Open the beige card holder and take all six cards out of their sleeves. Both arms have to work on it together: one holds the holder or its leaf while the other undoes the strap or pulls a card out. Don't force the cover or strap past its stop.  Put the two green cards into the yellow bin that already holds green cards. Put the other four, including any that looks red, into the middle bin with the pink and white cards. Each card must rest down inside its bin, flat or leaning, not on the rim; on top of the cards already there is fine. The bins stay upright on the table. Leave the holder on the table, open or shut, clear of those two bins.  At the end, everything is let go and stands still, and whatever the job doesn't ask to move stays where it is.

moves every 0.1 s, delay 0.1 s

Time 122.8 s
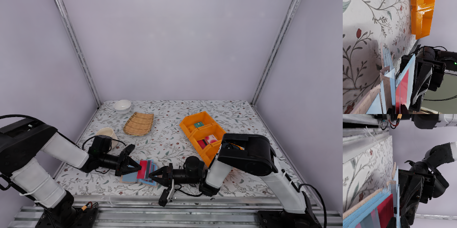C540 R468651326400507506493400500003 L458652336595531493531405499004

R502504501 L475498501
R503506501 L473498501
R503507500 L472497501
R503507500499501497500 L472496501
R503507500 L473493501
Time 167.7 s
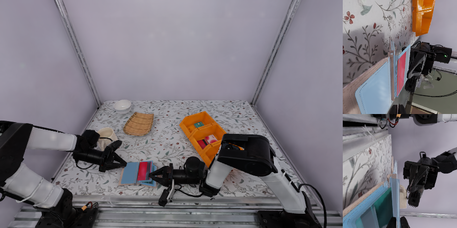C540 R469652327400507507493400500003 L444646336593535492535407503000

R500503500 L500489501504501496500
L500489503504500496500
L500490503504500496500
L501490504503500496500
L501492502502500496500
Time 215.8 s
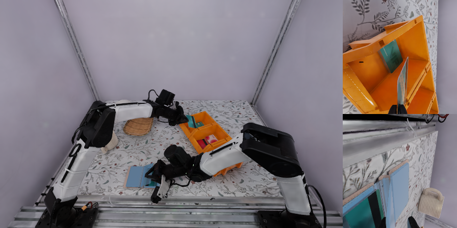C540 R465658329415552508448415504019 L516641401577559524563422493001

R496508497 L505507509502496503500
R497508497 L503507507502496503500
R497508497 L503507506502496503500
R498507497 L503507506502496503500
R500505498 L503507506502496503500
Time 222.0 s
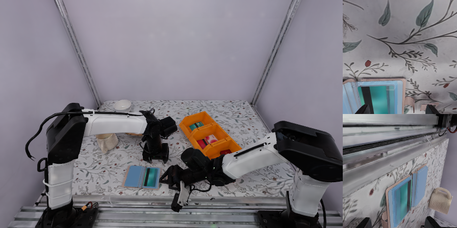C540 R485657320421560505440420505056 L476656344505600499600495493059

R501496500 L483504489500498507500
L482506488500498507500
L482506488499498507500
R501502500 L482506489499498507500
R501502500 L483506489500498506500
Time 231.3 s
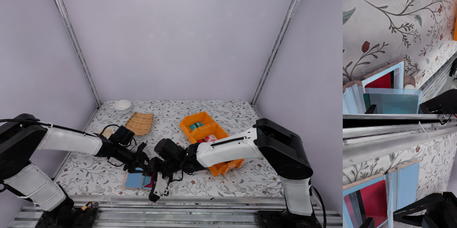C540 R468654327430571507429430507050 L468658338571570492570429496043

hold
hold
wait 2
R501504499 L500500500500500500504
R502508499
R502508499499500499494
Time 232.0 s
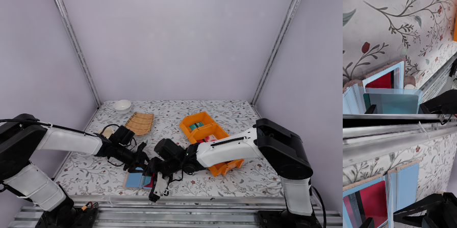C540 R467654327430571507429429506050 L468658338571570492570429496043

R502508499499500499494
R503509499499500498489
R503508499499500499489
R503507499499500499489
R503507499499500499489
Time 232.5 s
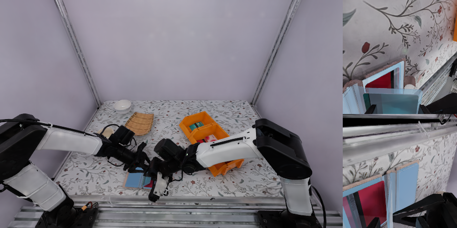C540 R467654327429570507430429506034 L467658338571570492570429496043

R504507499499500498489
R504507498499500498489
R504506499499500499489
R503504499499500499489
R501501499500500500490
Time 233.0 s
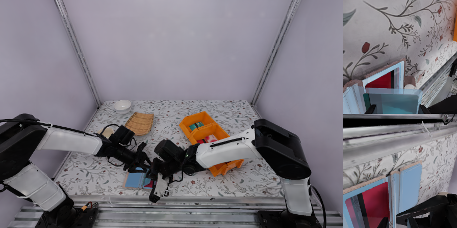C540 R468657327431572507429430507015 L468658338571570492570429496043

R499498499500499500492
R499498500500499501494
R499498500500500501495
R499498500
R499498499
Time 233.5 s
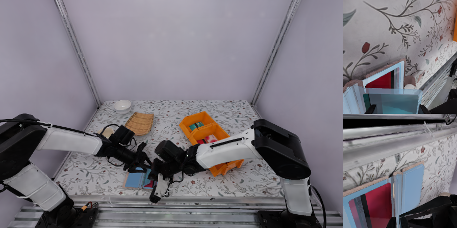C540 R468657327430572507429430507003 L467657338571570493570429496043

R499498500
R499498500500500500504
L500501499500500499514
L500501499500500499514
R499498500 L500501499500500500511
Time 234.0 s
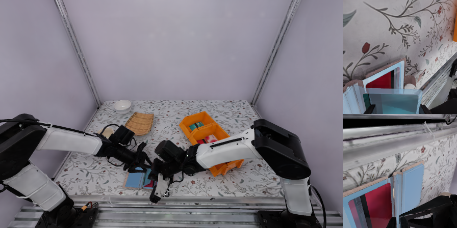C540 R468657327431572507429430507003 L467657338571570493570429496055

R499498500
R499498500
R499498500
R499498500 L493495499
R499498500 L486489499
R499497500501499507500 L480486498499500494500
R500496500501499514500 L477487495498501488500
R500495501501499520500 L475492488496503482494
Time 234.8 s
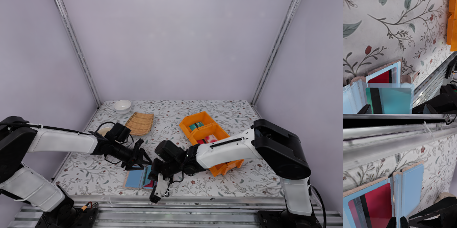C540 R468657327428569507431428506003 L463652341575566498566425497055

R500491500501499524500 L475495483495504479494
R500489499500499519500 L486494485498505482489
R499486499500499520500 L491489488500505480489
R498484499500499521500 L494487489502506480489
R497484500500499520500 L493490490501505483489
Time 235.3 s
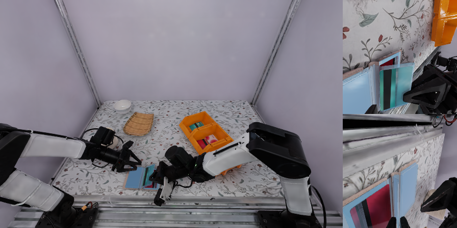C540 R469658326416554507446416503003 L456651338586550496550414502039

R497484503500500522500 L495494491501504485489
R497485504500500524500 L500496491501505486489
R498486504500501523500 L503501490501505489493
R499486504500501521500 L505505492499504492500
R499483504500501519500 L507507493499503495500
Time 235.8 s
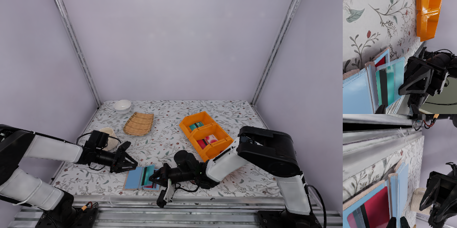C540 R469658326407537506463407502003 L454650337592538496538408499024

R499482504501501519500 L508508493498502497500
R500483504500501516500 L507508493497502498500
R502484504501501519500 L506507493497502499500
R503484504500501523500 L503507494497502499500
R503484504500501520500 L501507493497501500500
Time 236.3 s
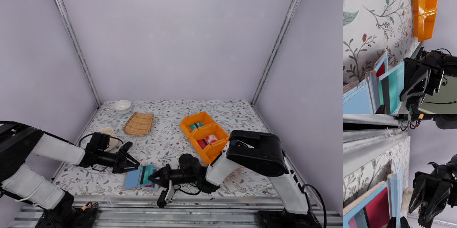C540 R468656326402521506479402500003 L456651338593536496536407497024

R504485503500501515500 L500508492496502500500
R503479503500501511500 L500508491495502500500
R502479503501501510500 L500507492495502501500
R503484504500501507500 L500506492496502500500
R503487504500501506500 L500503493497502500500
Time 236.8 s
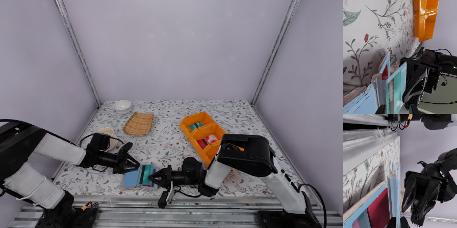C540 R468655326401512506488401500003 L456652337593536495536407499024

R503490504499501504500 L500502494
R502492503500501504500 L500502496
R501493502500501503500 L500502498
R500493501 L500502498
R499494502 L499502499
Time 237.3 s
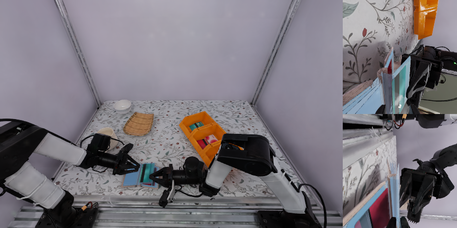C540 R469654326401510506490401502003 L457652336593535493535406500024

R499494502 L499502500
R499494501 L499502500
R499494501
R499494501
R499494501
R499494501
R499494501
R499494501
R499495501
R499495501 L503504501
R499495501 L507506500
R499495501 L510508500
R498494501 L512509500
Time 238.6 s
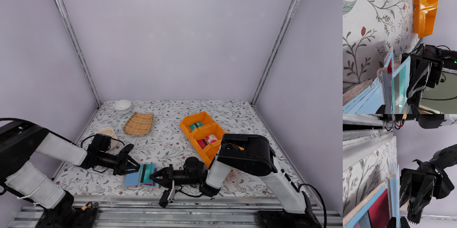C540 R470655326401511506489401503003 L458653335594534491534406499024

R498493501 L511510501500497501500
R498493501502500503500 L511509502500496501500
R498493501 L507507504501496502500
R498492501502500503500 L504505505501496502500
R498491501502500503500 L501504505500496502500
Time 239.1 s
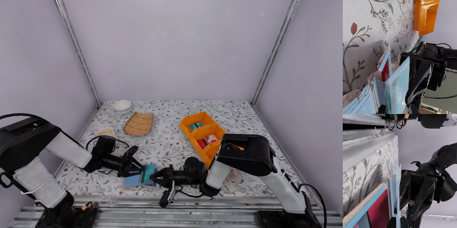C540 R470655326401511506489401503003 L462654334594534490534406499023

R498491500502500503500 L500504504500496502500
R497491500502499503500 L500504504500497502494
R497491499502499503500 L500504503500497502494
R498491499502499503500 L500504503500497501488
R498492498501499503500 L500502502500498501490
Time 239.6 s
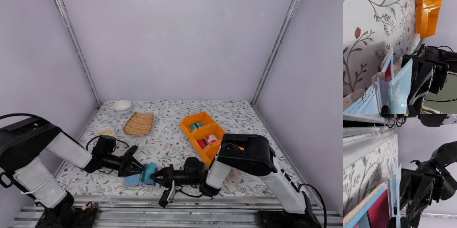C540 R470655327401511507489401502003 L462655335593535492535406500015

R498492498501499503500 L500501501500499500491
R498492498501499503500 L500499501500500499495
R498493499 L501498500500500499495
R498494499
R498494499
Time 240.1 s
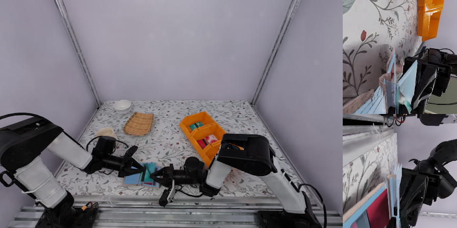C540 R470655327401511508489401502003 L462656336593536494536407500004

R498494499
R498494499 L498499500500501500504
R498494501 L495500500
R498494501 L492500500
R499494500 L490500499
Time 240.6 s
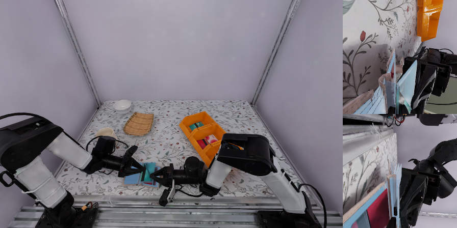C540 R469654328401510508490401502003 L461655336593535494535406500004

R500495500 L492500498
R501496499 L493501497
R502498499 L495503497499501501514
R502498499 L495503497499501501510
R502498500 L495503498500500501508
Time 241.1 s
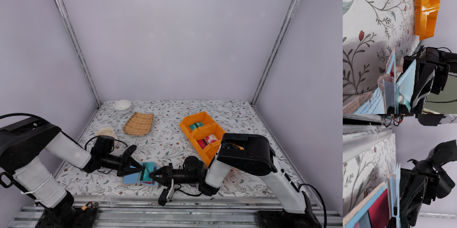C540 R469654327401511507489401502003 L461654336594534493534406499014

R502495500 L495504499
R502495500 L496504499
R502495500 L497504499
R502495500 L497503499
R502495500 L501504499
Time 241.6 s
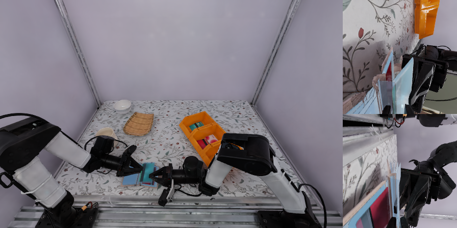C540 R469654327401511507489401502003 L460654335594534492534406499013

R502495500 L505504499
R502494500 L506504499
R501493501501500503500 L505503501
R500493501502500503500 L504502502499499501495
R500492501502500503500 L503501502499499500495
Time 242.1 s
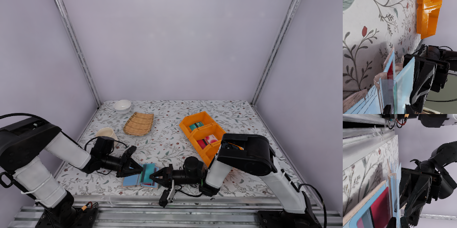C540 R469655327401511506489401503003 L460655335593535493535406499012

R499492499502500503500 L503501502499499500493
R499493500 L504500502499500500495
R499494500 L504499501500500500495
R500493501 L503499501
R499493500 L503499502
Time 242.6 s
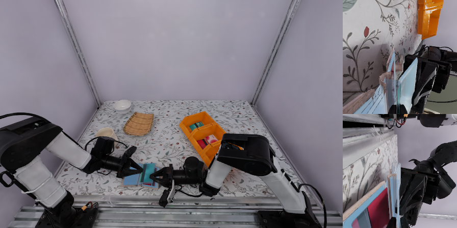C540 R469655327401511507489401502003 L460656335593535493535407500002

R499493500501500503500 L502499501
R498493500 L499499502500500500504
R498493501501500503500 L496499502
R498492501501500503500 L490498502
R498493501 L485497502
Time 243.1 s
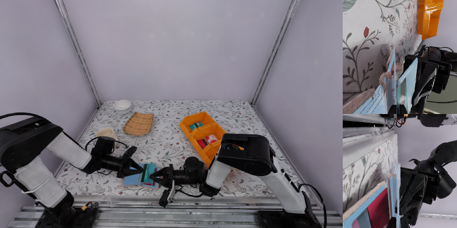C540 R470655327401511507489401502003 L460656335593536493536407500002

R498493500 L480496501
R499494500 L475496500
R500496500 L472496500
L471496499
R502501498 L469496500
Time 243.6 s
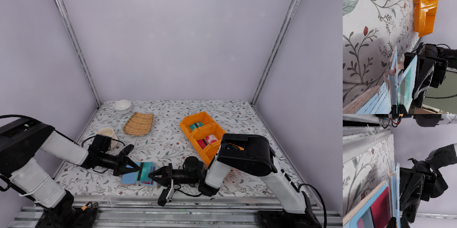C540 R468652327401508507492400501003 L455653336594533491533406499001

R503503498 L470495500
R503503498 L472492500
R503504498 L475488499
R503505497 L482481498
R502505497 L488474497
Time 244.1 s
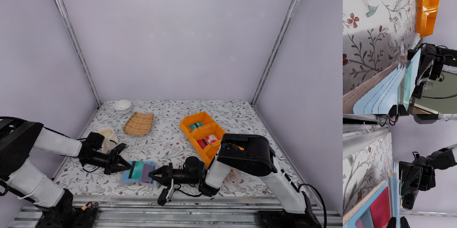C540 R469651327401506508494400500003 L446652337593537493537407504001

R501506498499499497500 L494475498504502498500
R501508499499500496500 L496480500505501497500
R501513500498500495500 L498486501505501496500
R501515501498500494500 L499488502505500496500
R501514501498501494500 L499488504506500496500
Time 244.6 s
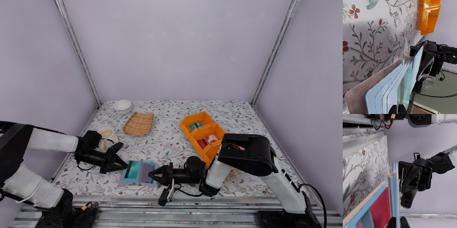C540 R469649326400503506496400499003 L445649335592539491539408504001

R501514501498501495500 L499488504506500495500
R501513501497501495500 L500488505506500495500
R501513502497501495500 L501489504505500495500
R501512501497501496500 L502490503504501495500
R501509501498501497500 L502491502503501496500
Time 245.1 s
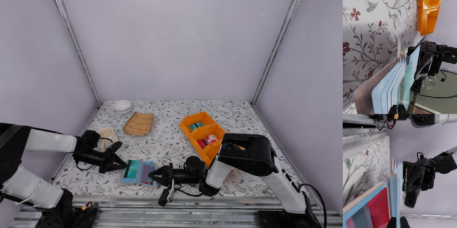C540 R469651326400506506494400499003 L444647336592539493539408501001

R500506501 L502493502501500496500
R500505501 L502495502
R500503500 L501497501
R500503500
R500502500
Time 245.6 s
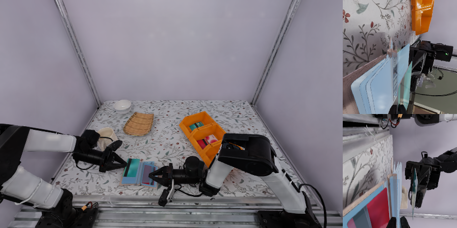C540 R469652327401508507492400500003 L444646336593535493535406500001

R500502500
R500502500
R500502500
R500502500
R500502500
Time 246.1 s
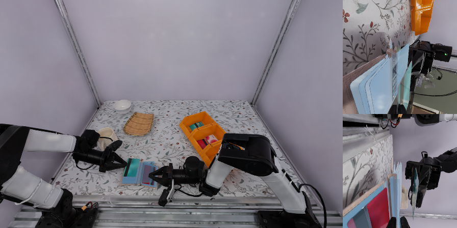C540 R469652327401508507492400500003 L444646336593535493535406501001

R500502500
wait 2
R500504500499500495500 L502492506
R500505500499499491500 L503484512
R499506500499500488500 L512477521502499503500
R499501500500499487500 L521476525503497505500
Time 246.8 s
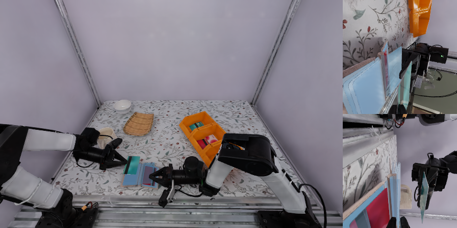C540 R469656326401515507485401504003 L445642340594535495535406499001

R497493500502499490500 L525482523502496507500
R497490500503499491500 L530489526503494510500
R496492501503499491500 L533494533504491511500
R496494501503499490500 L536496536506489512500
R497493501503499492500 L528499532506489510500
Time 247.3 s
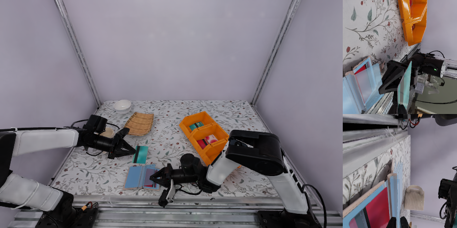C540 R469657327404527506473404505003 L457635346591542497541409495001

R497493501503499492500 L527501536506488510500
R498493501503500492500 L528504538506488511500
R497494501503500491500 L535504541507488513500
R497492501503500493500 L528503534507490510500
R497492501503499492500 L526505536507490508500
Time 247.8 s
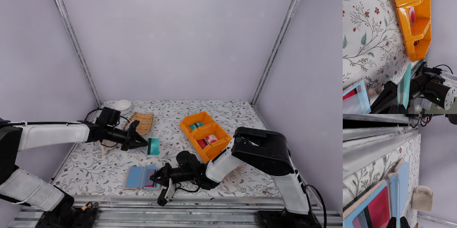C540 R469659327407537506463407506003 L469633356586550507551414492001

R497492500503499492500 L526508537505491507500
R497492499503498491500 L532508542505492507500
R498492499503499492500 L528506533505494505500
R499494498503499491500 L527506534505494505500
R500495498502499490500 L527508535505494504500
